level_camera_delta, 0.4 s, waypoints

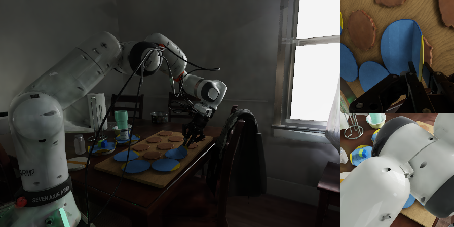R 64 368 968, -53 83 -15, 81 55 20, 18. Camera 437, -1 21 98, 100 4 0

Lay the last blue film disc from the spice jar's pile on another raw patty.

R502505504501500500499
